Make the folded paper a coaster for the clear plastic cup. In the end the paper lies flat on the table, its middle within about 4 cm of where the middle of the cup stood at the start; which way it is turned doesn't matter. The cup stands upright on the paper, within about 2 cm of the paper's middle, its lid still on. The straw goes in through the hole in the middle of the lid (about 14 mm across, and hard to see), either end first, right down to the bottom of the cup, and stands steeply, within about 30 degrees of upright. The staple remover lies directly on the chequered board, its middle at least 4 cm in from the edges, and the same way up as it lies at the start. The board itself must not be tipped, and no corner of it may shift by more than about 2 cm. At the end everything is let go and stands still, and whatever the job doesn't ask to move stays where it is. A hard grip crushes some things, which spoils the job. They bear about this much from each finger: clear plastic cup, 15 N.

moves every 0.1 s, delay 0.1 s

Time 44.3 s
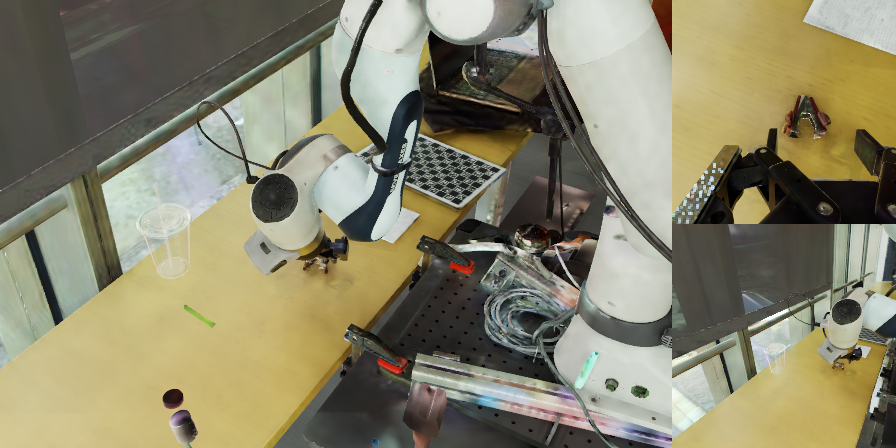C538 R490722507513579560598498482072e539570452

R497529519
R496528517
R495523513499501503500
R494519510499501503500
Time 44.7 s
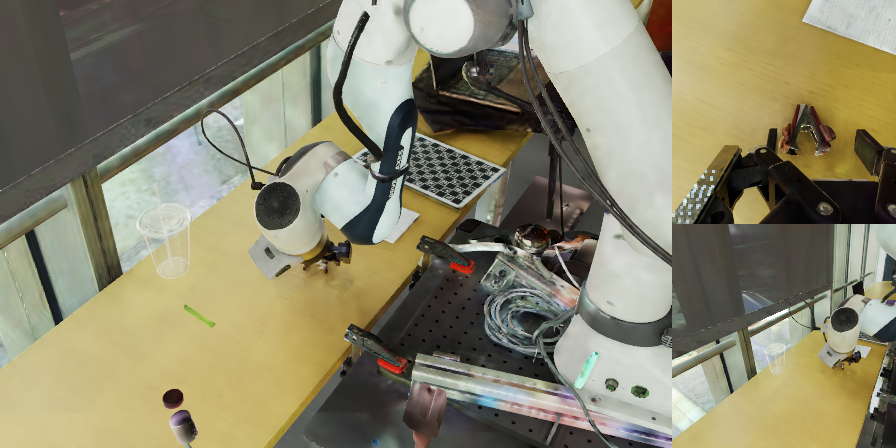C538 R491728512514578560598497482072e537575454

R494513507500501503500
R494510505
R494508503
R494507502
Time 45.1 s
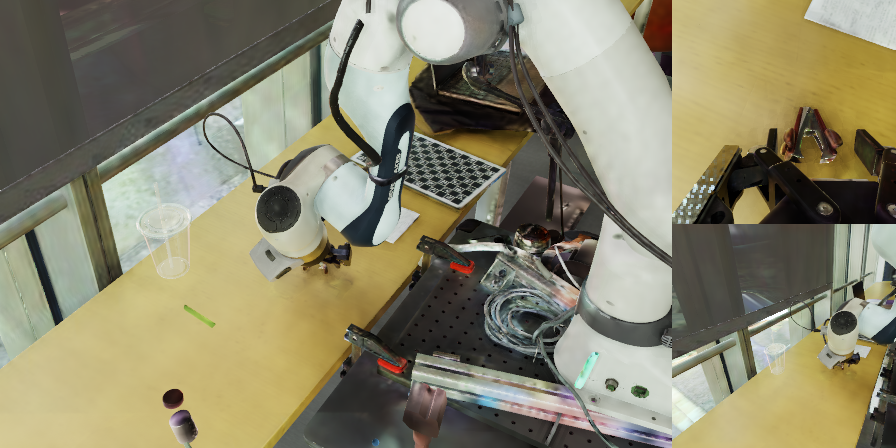C538 R491730513513578561598498481072e535577455

R494506502
R495506502
R496505502
R497504501
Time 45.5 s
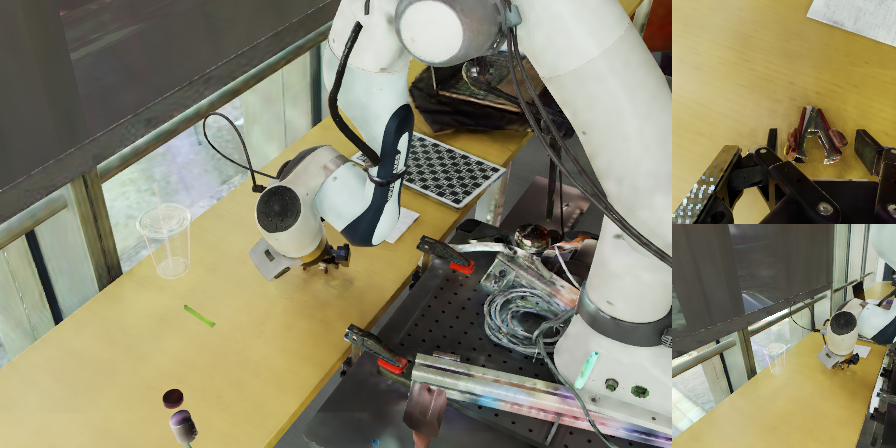C538 R490731513512579560598499481072e535577455

R498502500
hold
hold
hold
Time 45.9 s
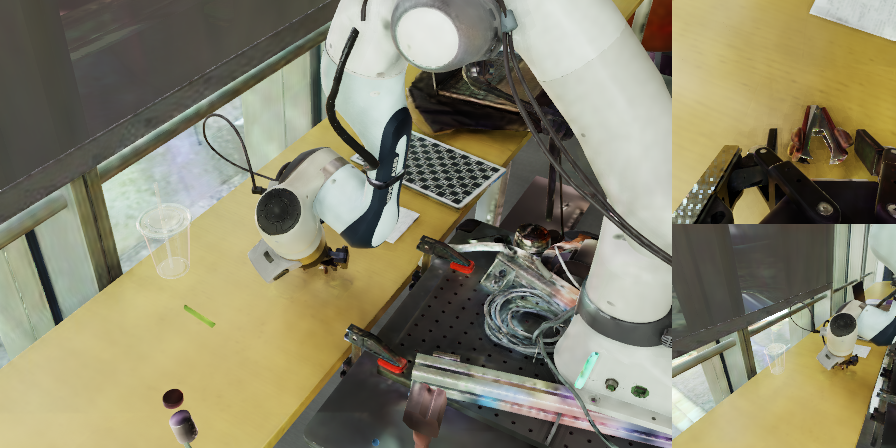C538 R490731513512579560598500481072e534578455

hold
hold
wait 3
R501499500499500500460
R501499500499500500460
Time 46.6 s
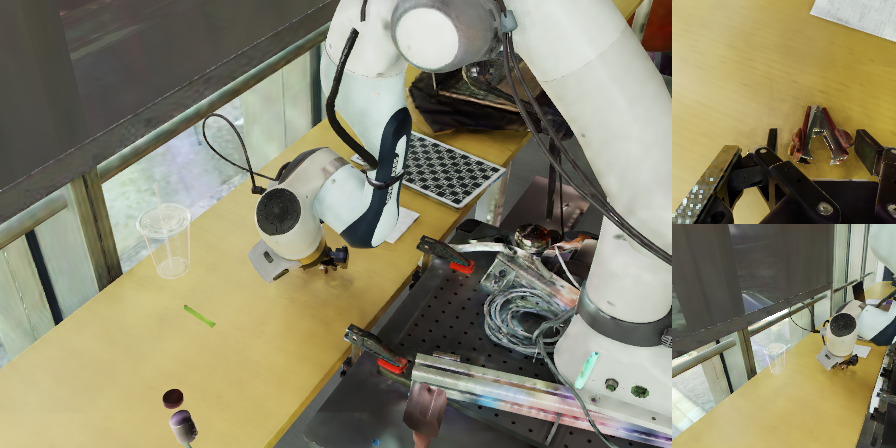C538 R490731513512579560598500481069e534578455

R501499500499500500460
R501499500499500500460
R501499500500500500460
R502501499499500499460
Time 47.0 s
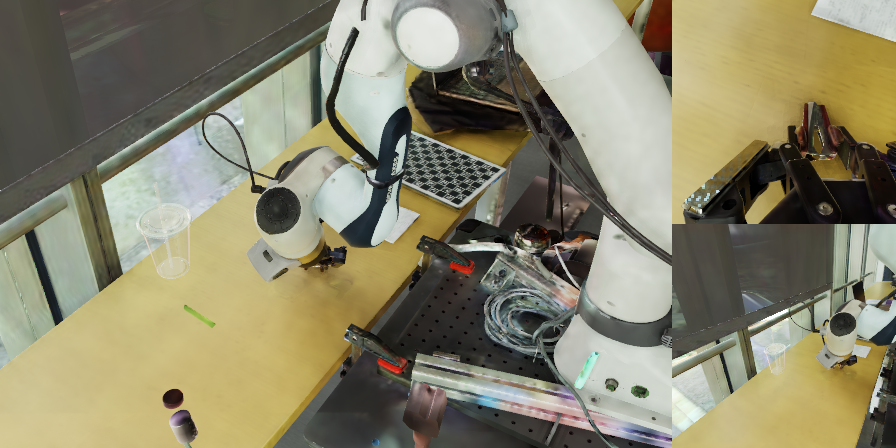C538 R489731514512579560598500481036e534578455

R503501499499500499465
R503501499499500499465
R502501499499500499465
R502501498
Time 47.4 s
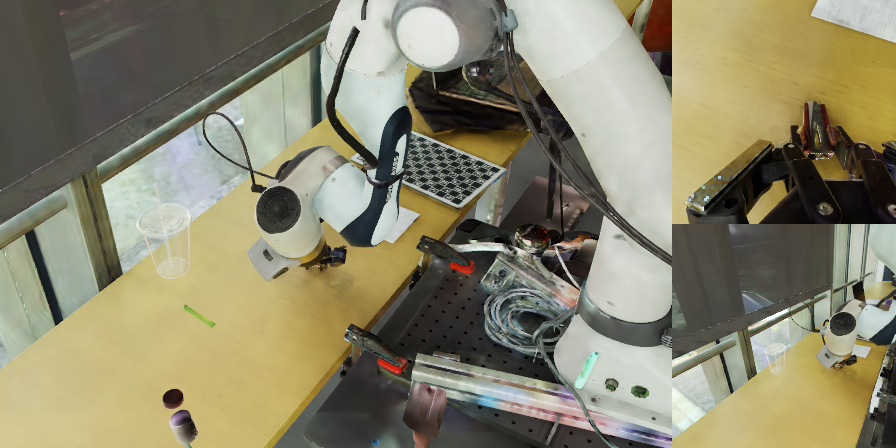C538 R490731514512579560598500481036e534578455

R502501498
R501501498
R501501498
R502495499
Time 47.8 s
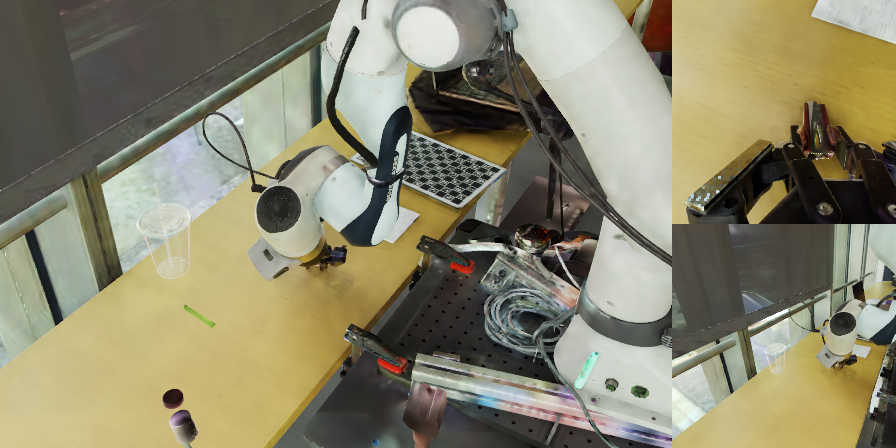C538 R490731514512579560598500481036e534578455

R503490500
R505476502
R505462505
R504459505
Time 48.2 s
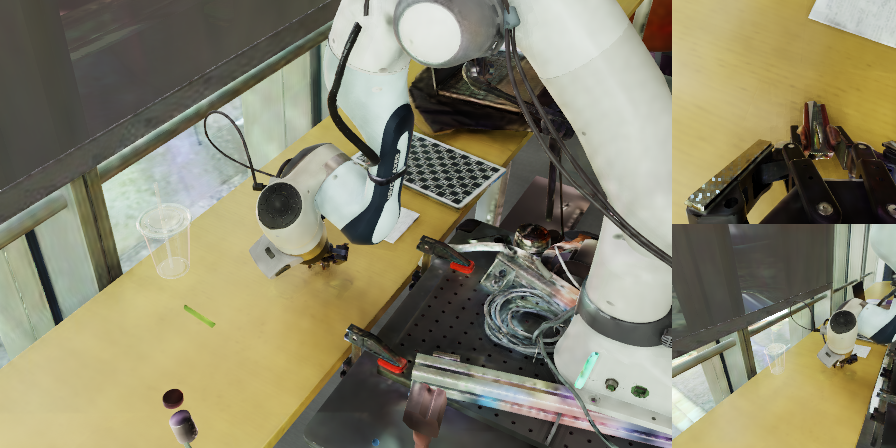C538 R491729515512579559598499481036e536576456

R504460504
R504471502
R504482500
R503489499
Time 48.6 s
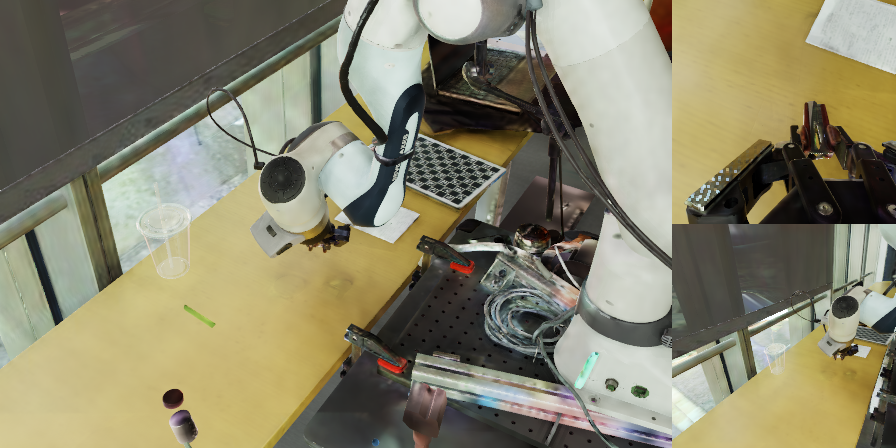C538 R491720516511580559598500482036e541570455

R501493499
R500494499
R499493500
R500493501
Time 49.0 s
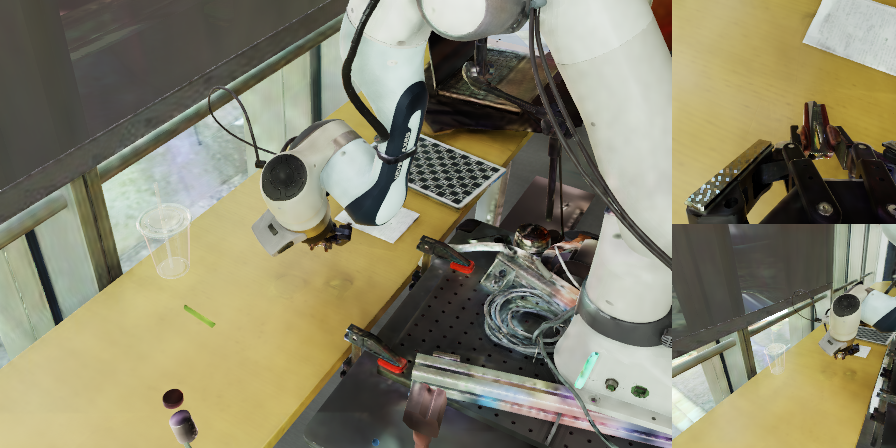C538 R492720516511580559598500481036e541570455

R500494502
R500496501
R501498500
hold
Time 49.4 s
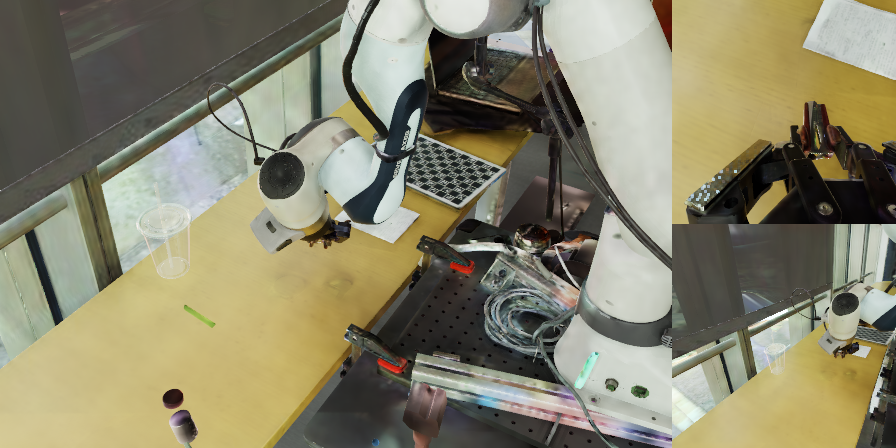C538 R492718516512579560598499481036e542569455

hold
hold
R502500506501501500490
R504500512501503500490
R512501530501507500490
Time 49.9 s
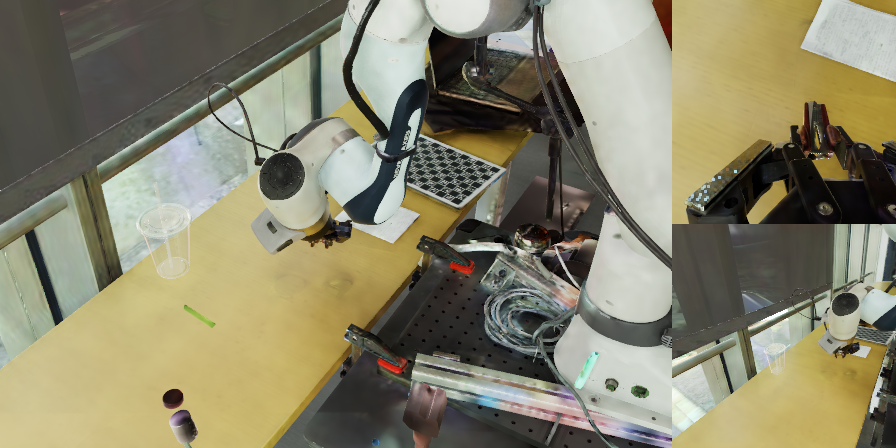C538 R492718516513579560598499480036e542569456

R519501546500511501490
R526502567500515501490
R530503581500517501490
R531506588500518501490
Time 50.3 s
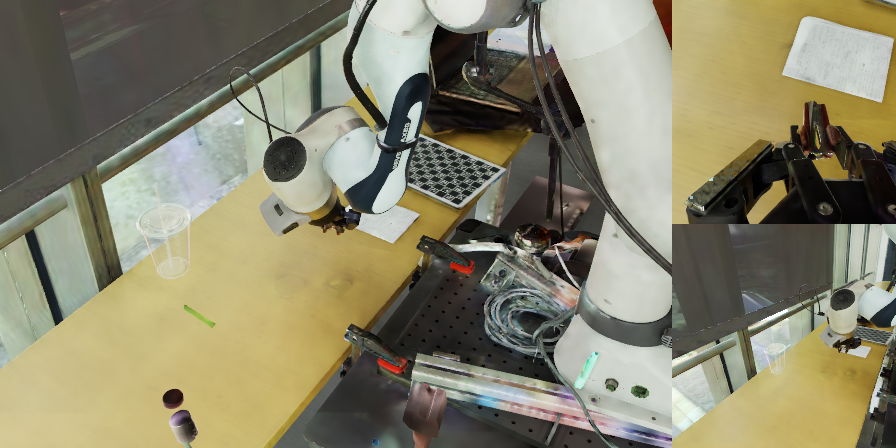C538 R501716530522579558594499466036e544570460

R530510589500519501490
R529513589500519501490
R527514588501519500490
R527514589501518500490
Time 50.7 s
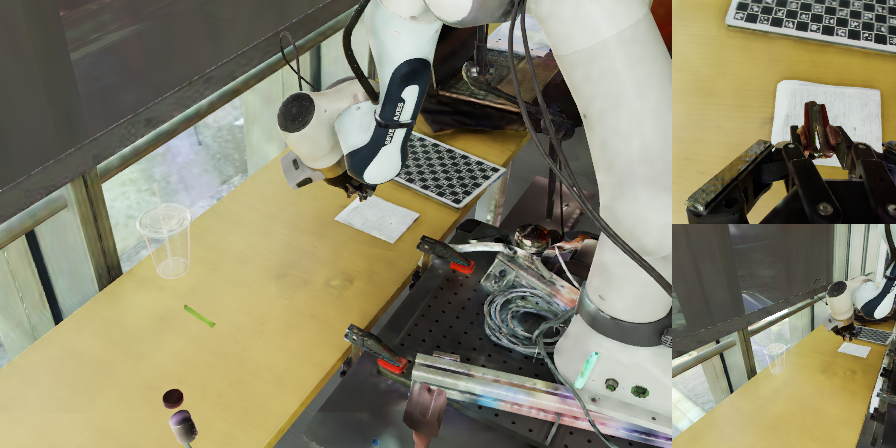C538 R515715558534580550583499445036e547575472

R526515589501518500490
R527515590501518500490
R527515591501519500490
R524518588501518500490
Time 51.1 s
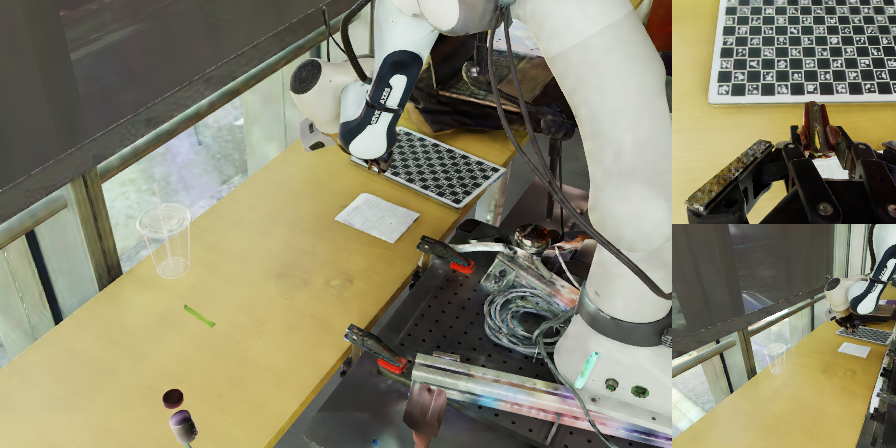C538 R525715579543579543572499431036e549583482

R521520584501517500490
R514527569501513500490
R508533555501510500490
R501538537502505500490
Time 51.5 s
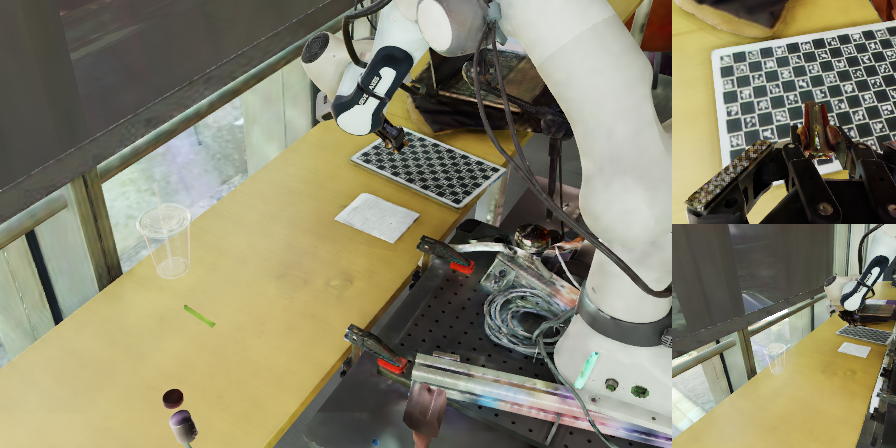C538 R534717598549579535560498420036e552595492

R496539524
R494533515
R494526512
R495517511
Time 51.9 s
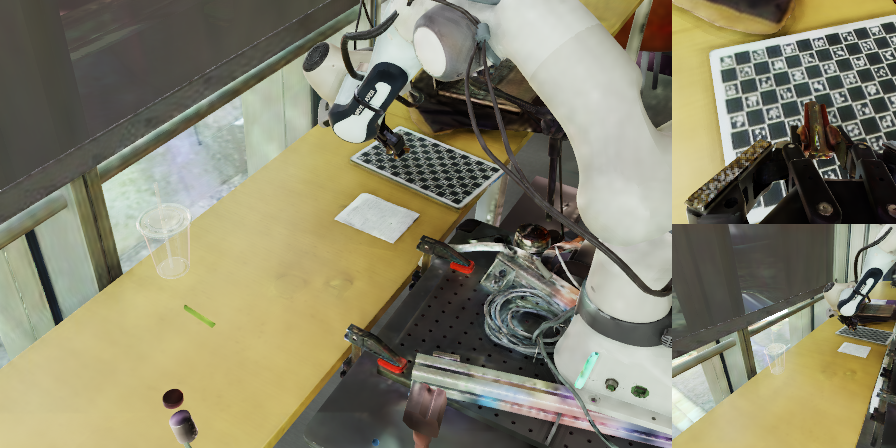C538 R533725601550579535559498419036e551605495

R496511510
R497509510
R498508509
R499509508
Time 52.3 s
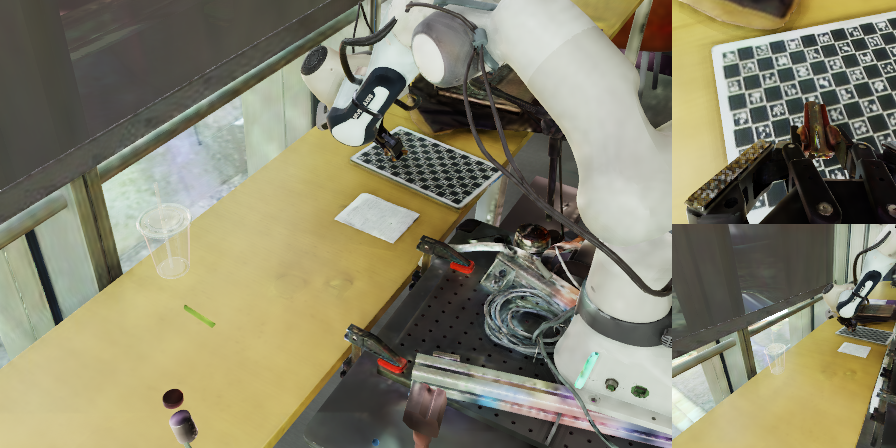C538 R533726602550579535559498419036e551607495

R499510507
R499510506
R499507505
R499504504
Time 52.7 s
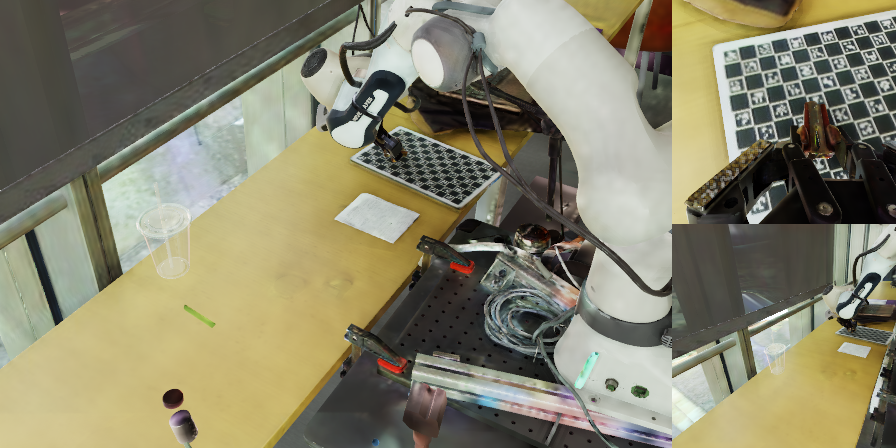C538 R533728603550579535559499419036e551609496

R499500503
hold
hold
hold
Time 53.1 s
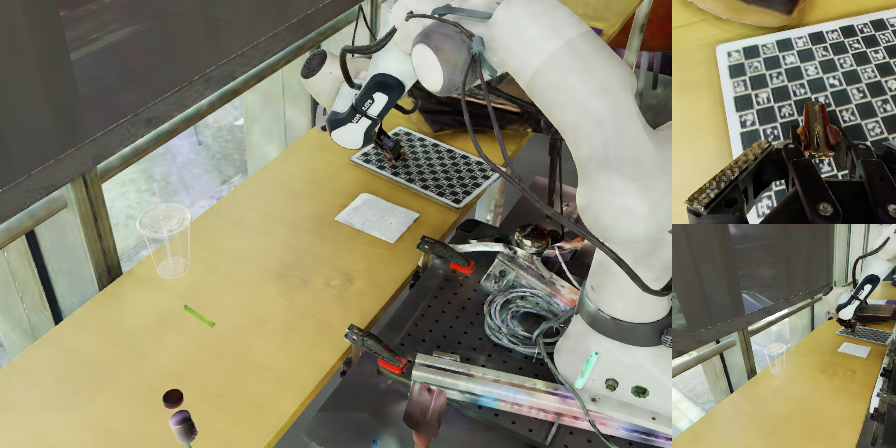C538 R532728604550579536558500419036e551610496

R501499498
R501499498
R501499498
R501499498
R501499498
R501499498
R501499498
R501499498
R501499498
R501499498
R501499498
R501499498
R501499499499500500537
R500499499500500500537
R500499500500500500537
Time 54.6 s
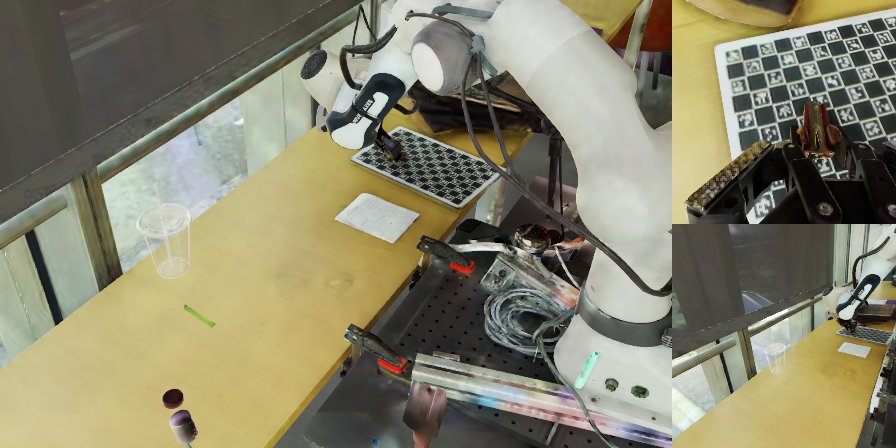C538 R533729604550579535558499419044e551610496

R499498501500500500529
R499498502500500500520
R499498502500500500511
R499499501
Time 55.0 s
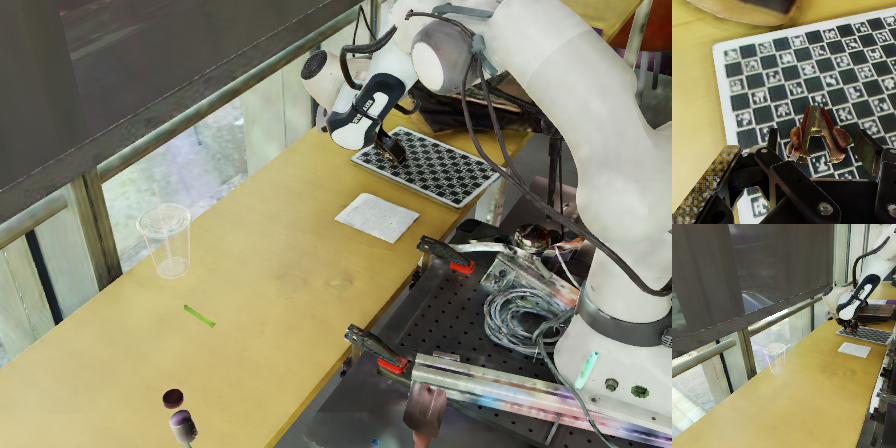C538 R533728604550579535558499419073e551610496

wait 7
R497496500
R495493498
R490484493500501501500
R486476489499502501500
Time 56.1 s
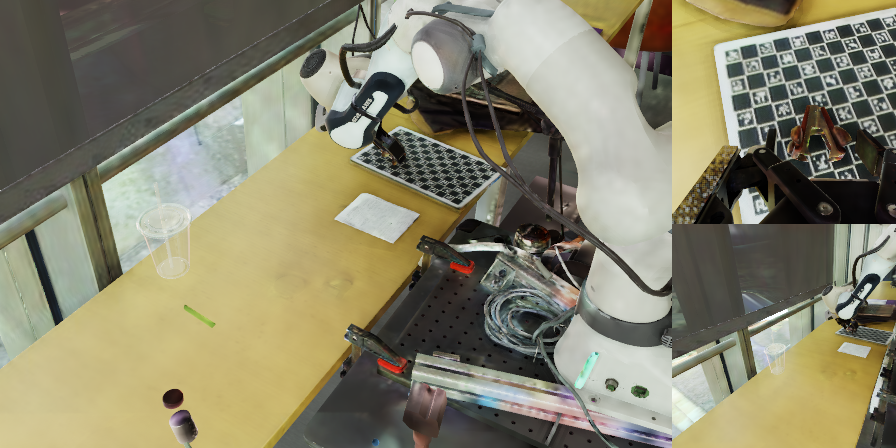C538 R532727603550579535558499419073e551609496

R485473481498507502500
R486474473496513503500
R492484467495521506500
R497492465494526508500
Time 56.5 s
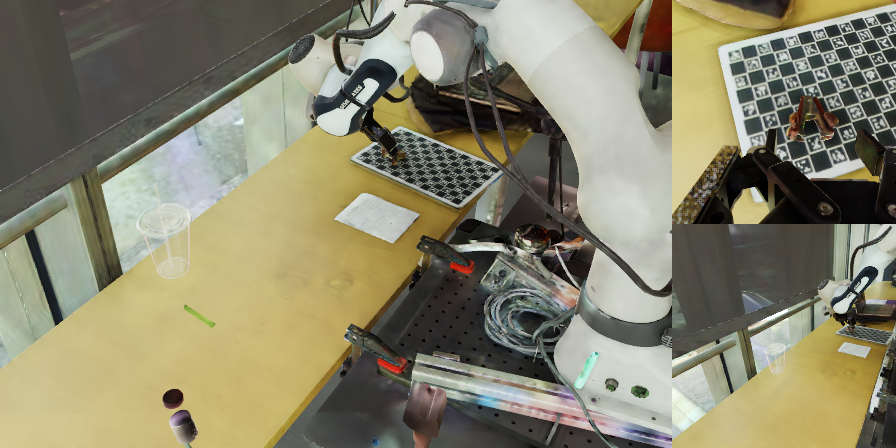C538 R527719598552581528550498413073e551605495

R501500466494530510500
R503504468494532511500
R503506470495533512500
R503505471496534513500
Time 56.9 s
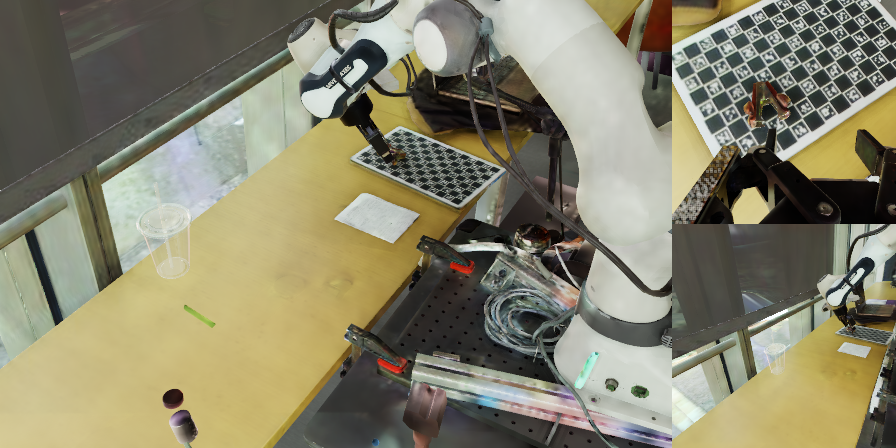C538 R527719587550587507522496403073e552602495

R502504471497535513500
R502503469498535513500
R503502466499535513500
R503502464499535513500
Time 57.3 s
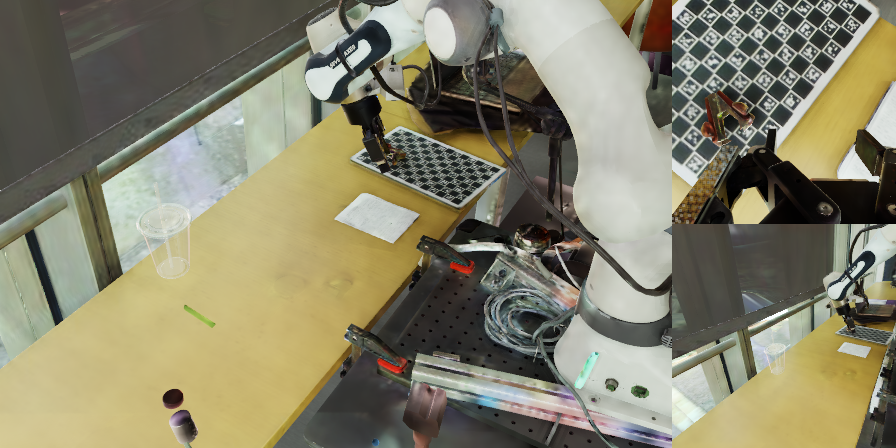C538 R528721579538592489489493401073e556599496

R503502465501535513500
R503503466503534513500
R504507466504530511500
R505511465504526509500
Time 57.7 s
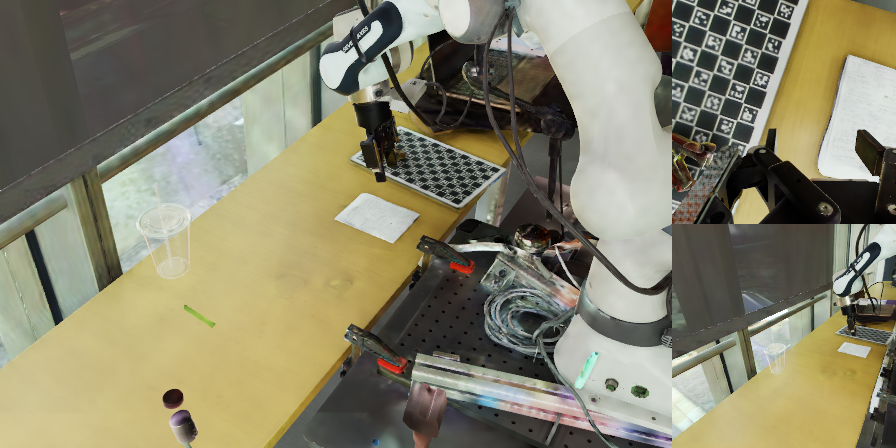C538 R527723569521596479456490411073e561591496

R506515468503518506500
R506518472503512505500
R505515480503508503500
R504512487503506503500
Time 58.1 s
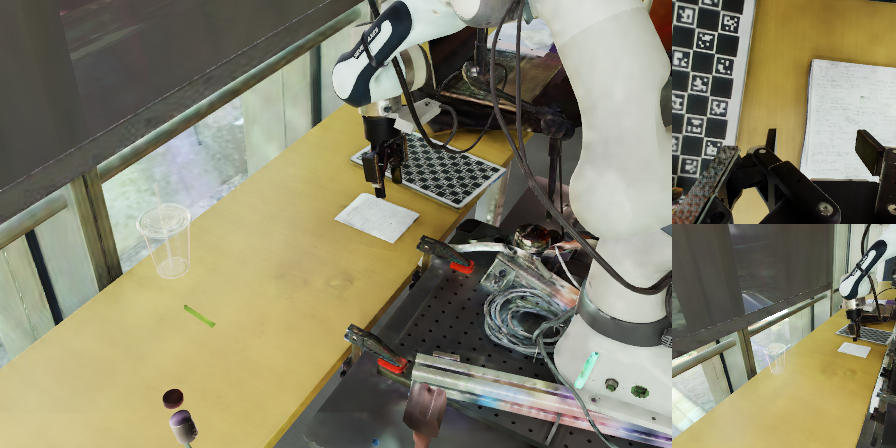C538 R528728561516596478448489415073e563587495

R504506494503505502500
R503501499503504502500
R503499502503503502500
R502499503503503502500
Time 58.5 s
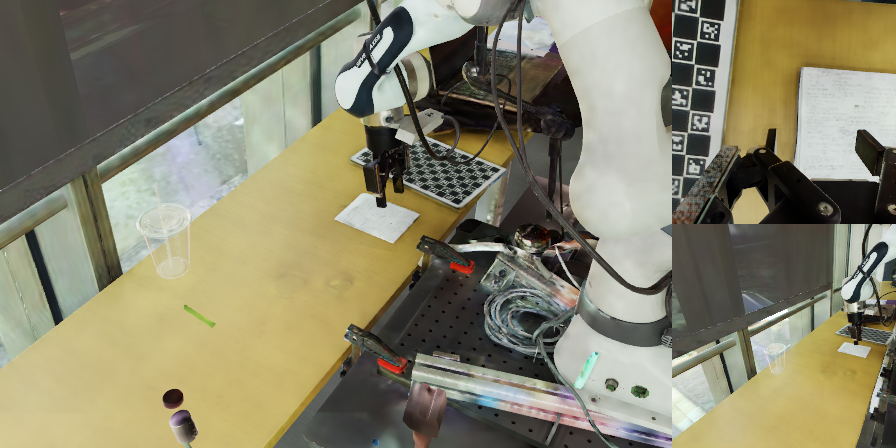C538 R528729559515596478447489416073e563587494

R502499503503503502500
R502500503503503502500
R503500502502503501500
R503500501
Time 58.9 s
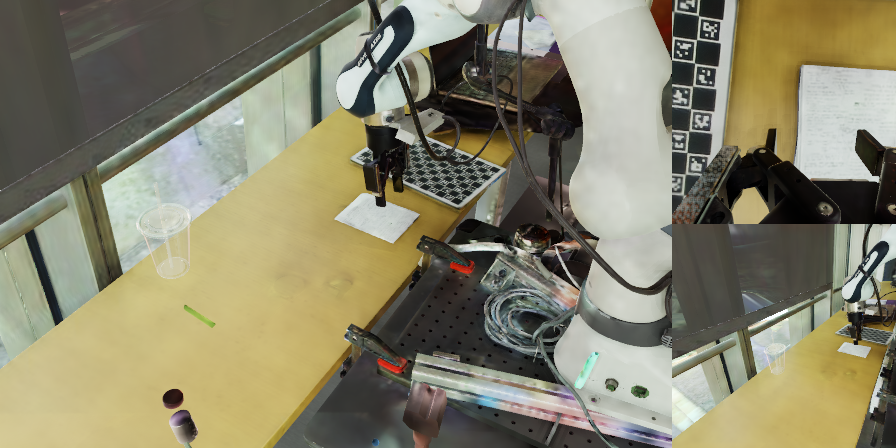C538 R528729559514597479446490417073e563586494

R502500501
hold
hold
hold
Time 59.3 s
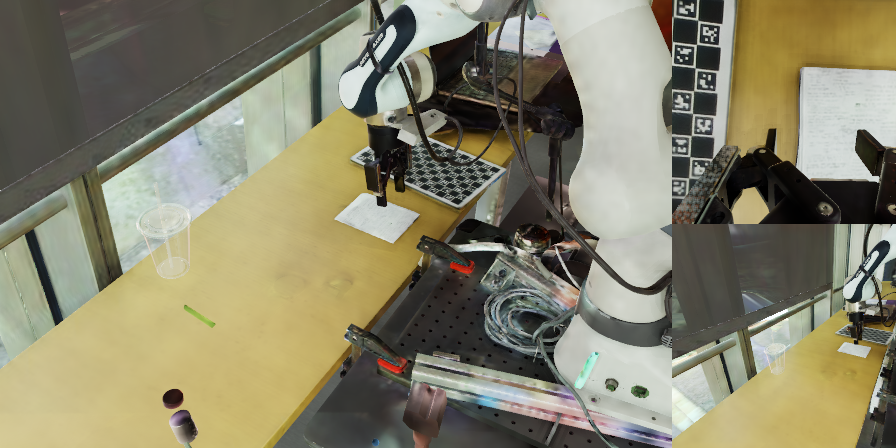C538 R529729559513597479445490417073e564585494

hold
R500504500500501500461
R499509499500501500461
R498512498500501500465
R498514499500501500475
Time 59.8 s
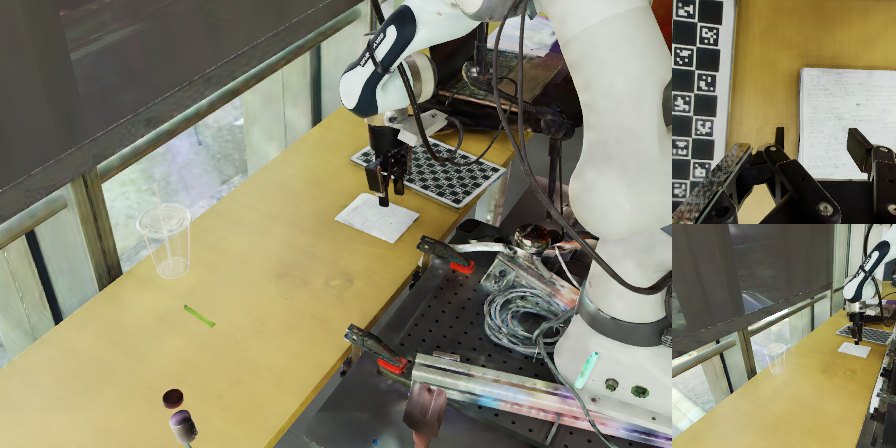C538 R529730559513597479444490418051e564586494

R498516500500501500484
R498517501500500500494
R495515500
R493512499
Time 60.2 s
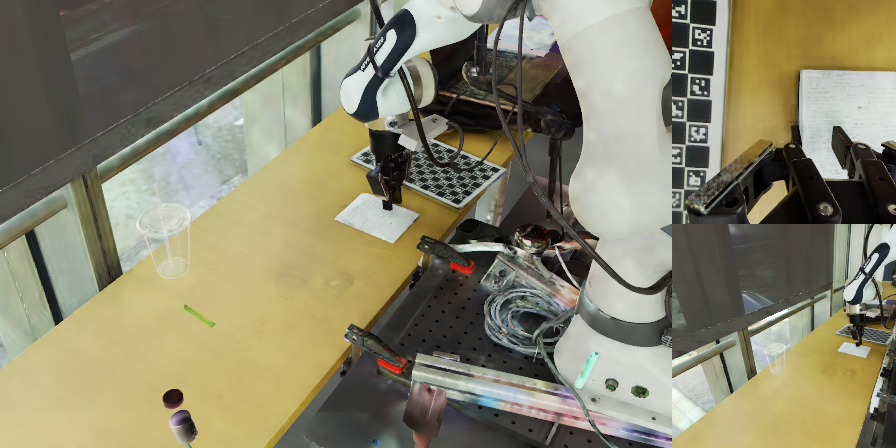C538 R529732558512597479443490418035e563586494

R487509494
R481508489
R474507481
R468507474
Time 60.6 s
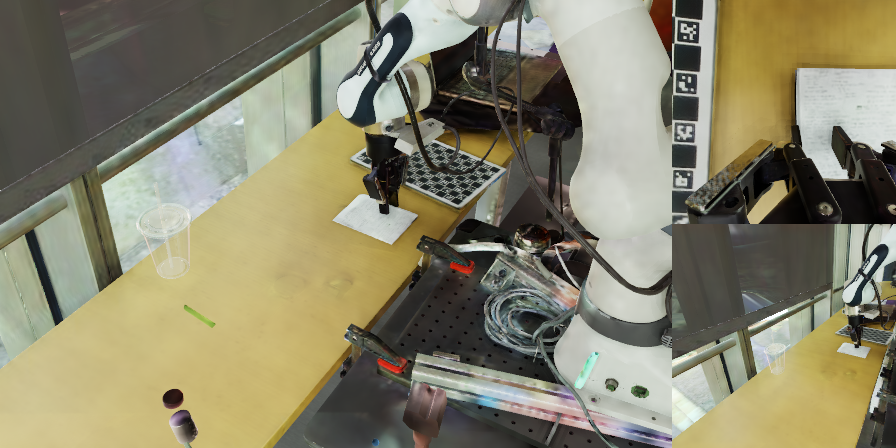C538 R526733556513597479443490418035e561587494

R464506468
R461506462
R468506467
R468506466500500501500
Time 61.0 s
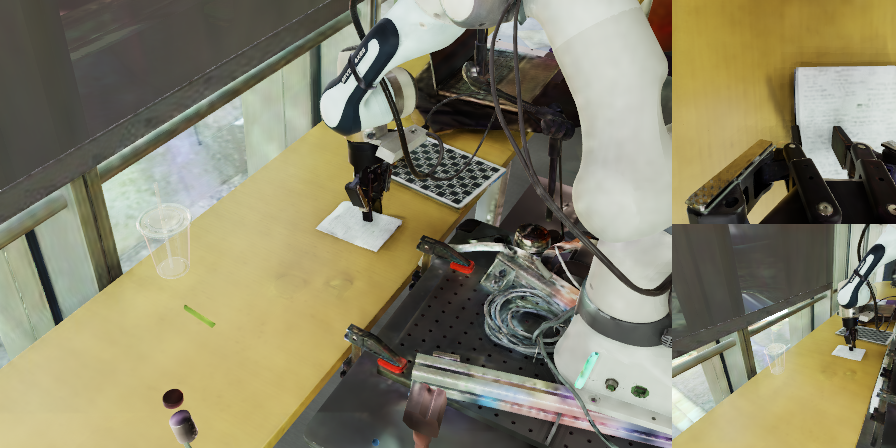C538 R516733548513597480444491418035e557586491

R468507466
R473506470
R470506467
R468507465
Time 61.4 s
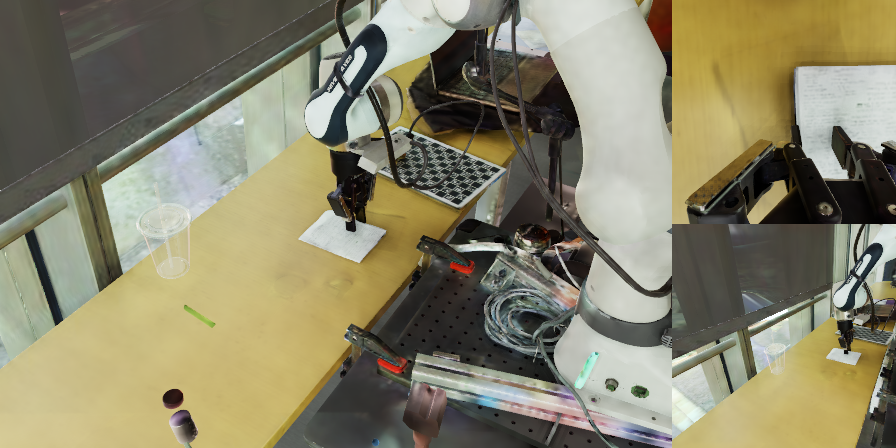C538 R508733541513597481444491418035e554585487

R472507469
R470507467
R467507465499501501500
R472507470
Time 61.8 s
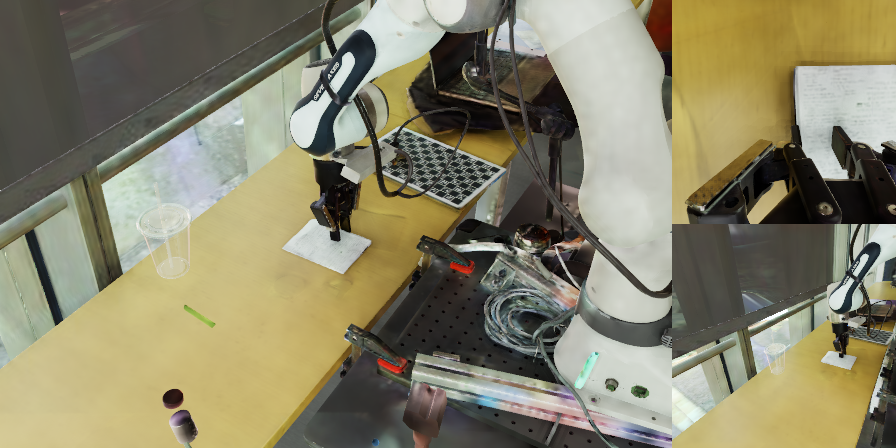C538 R500733533512597481443491418035e551584484

R469507467
R468507465
R472507470
R470507468
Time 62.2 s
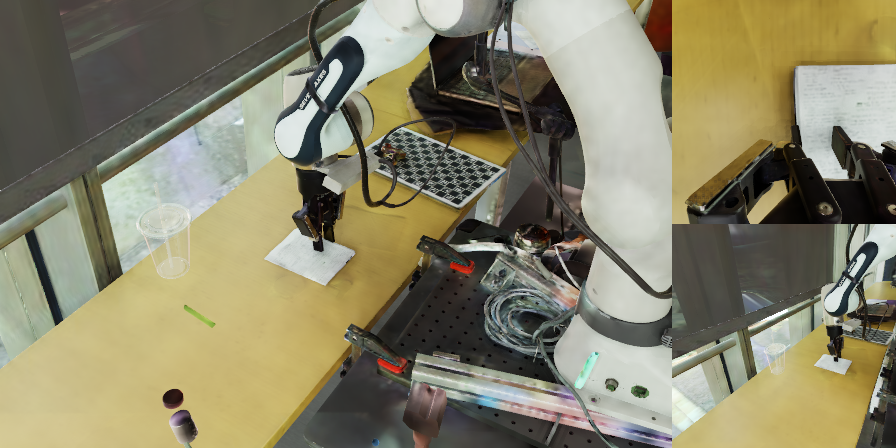C538 R491733525512597481443491418035e547584481

R468507467499500501500
R472507473
R470507472
R468507472
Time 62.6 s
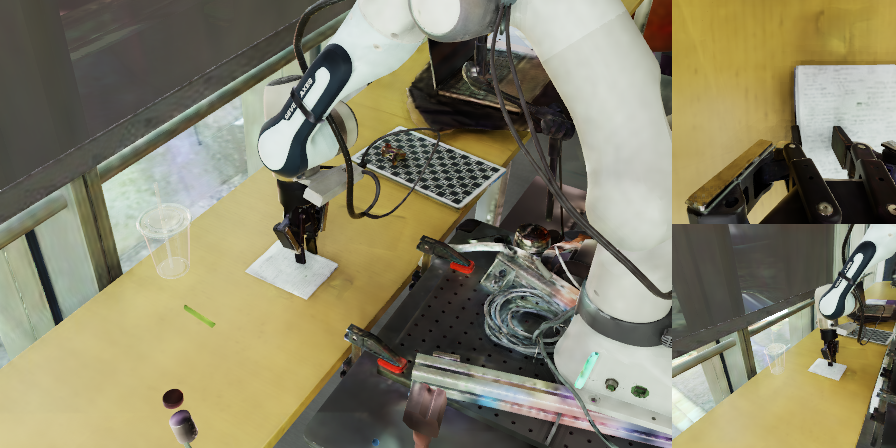C538 R483733516512597481443491418035e544584478

R472507478
R468507476
R465508476500500501500
R467508480
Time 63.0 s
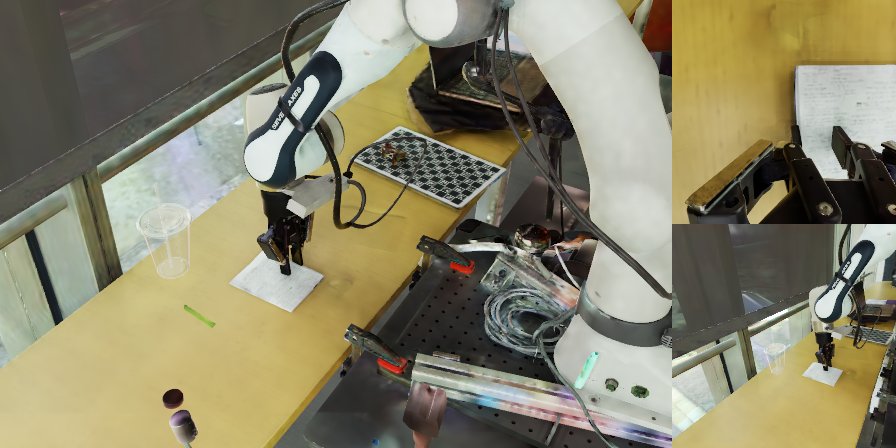C538 R475732507511598481443491418035e541585474

R468509480
R470509483
R473509485
R477508488
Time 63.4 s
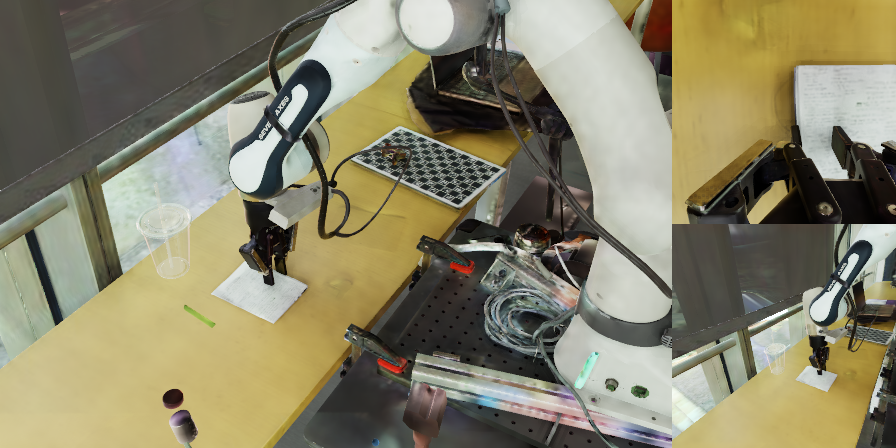C538 R469732502511598482443491418035e538585472

R479508490
R481508492
R483508493
R484508493
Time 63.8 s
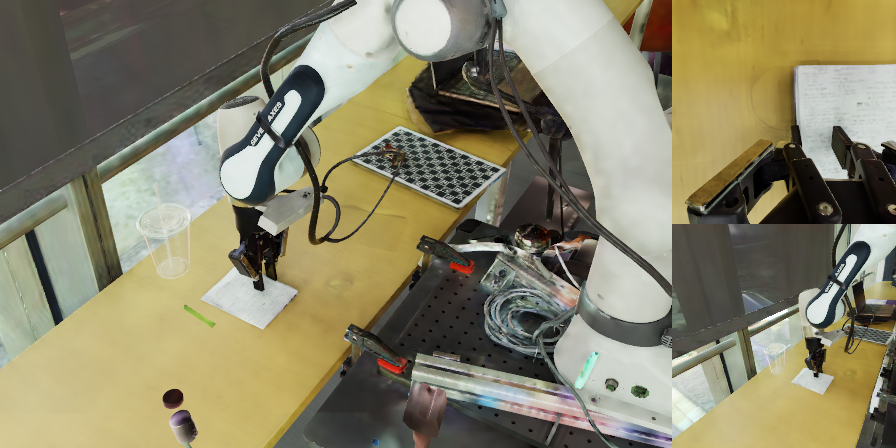C538 R466733499510598482443491418035e537586470

R485508493
R485508492
R485508492
R488508493
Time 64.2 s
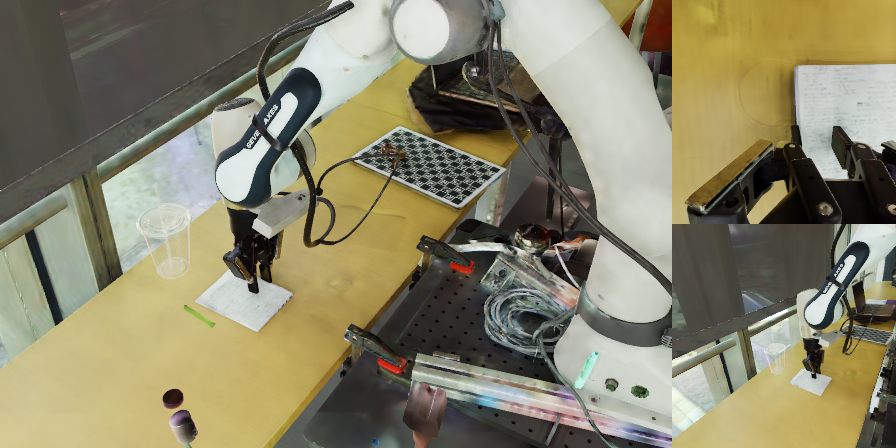C538 R464733497510598483443491418035e536587470

R490508495
R492507497
R492507498
R493507498
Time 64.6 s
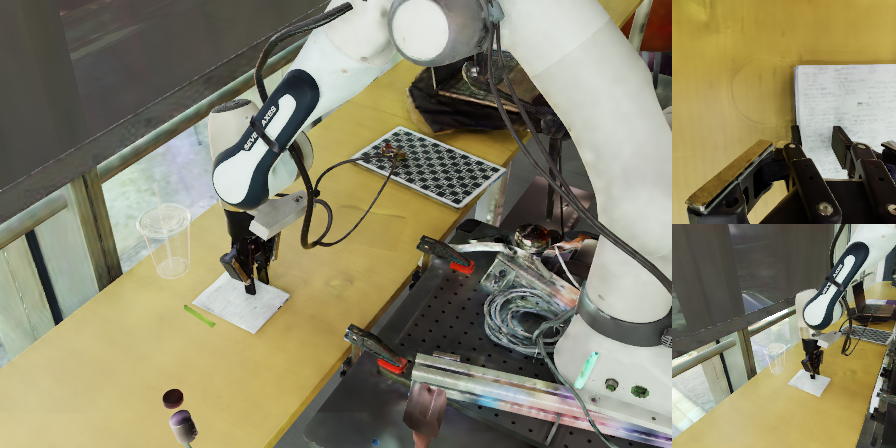C538 R463733497510598483443491418035e536587469

R493507497
R494507497
R494507498
R495507498
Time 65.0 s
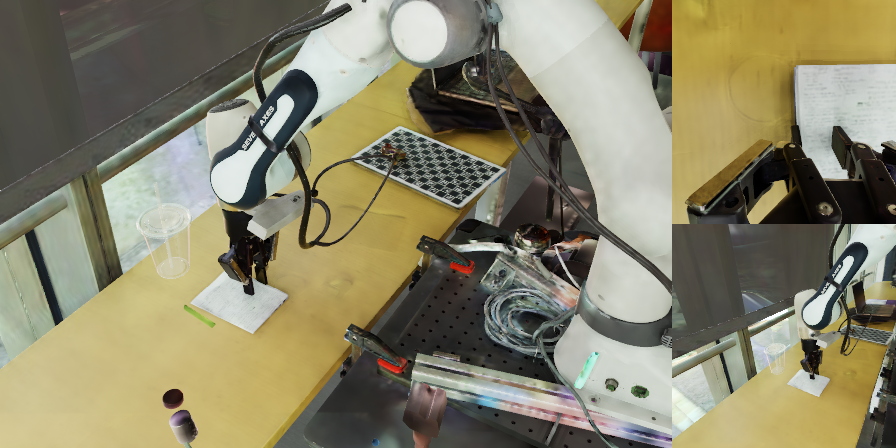C538 R462733497510598482443491418035e535588470

R496507498
R496507498
R497507498
R497507498
R498502499499500501540
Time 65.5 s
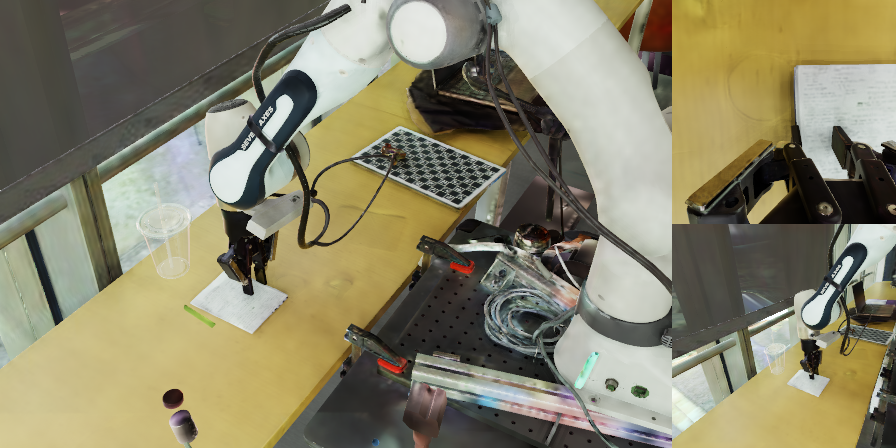C538 R462733497510598482443491418035e535588470

R499498500499500500540
R500487502499498500540
R502476503500495500540
R501468502500488498532
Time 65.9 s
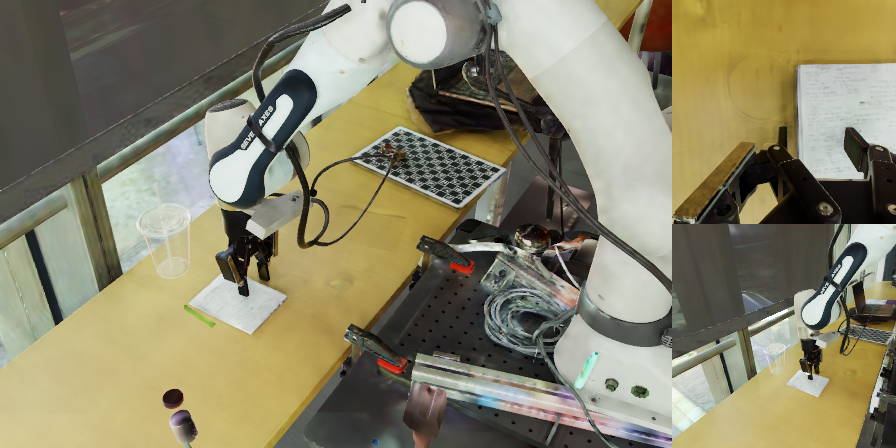C538 R461732497510598482443491418064e535587469

R502462499500481497524
R499464495500473496514
R496470491501467495505
R493476489501463494500
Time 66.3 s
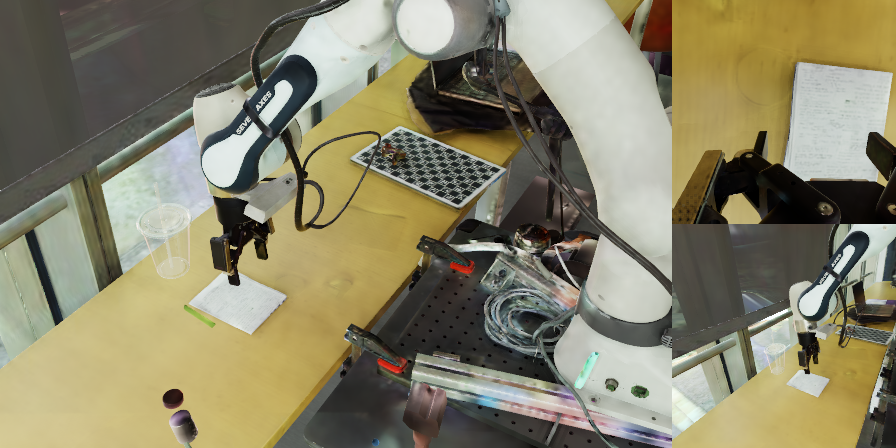C538 R460723496515598484460491409088e536585468

R492480488502462494500
R490482489502461494500
R490483491503461494500
R489483493503461495500
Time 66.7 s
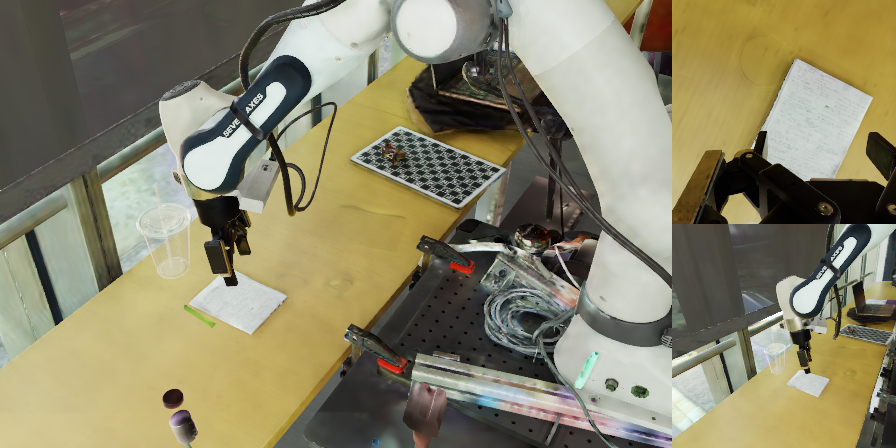C538 R456718490524597493496494400088e534584464

R489484493503462495500
R488484494504462495500
R488484494504462495500
R488483494505461495500
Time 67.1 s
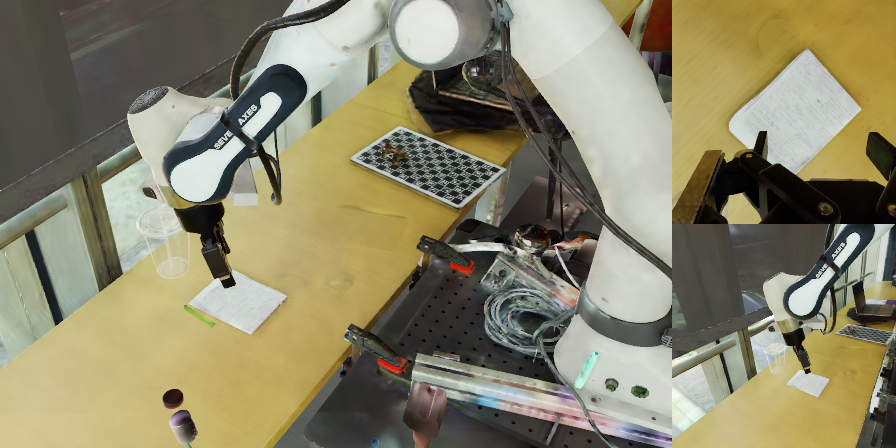C538 R452714486527596505531496405088e532584459

R488483493505461495500
R488482494506462495500
R489481495506462495500
R488483499509465493500
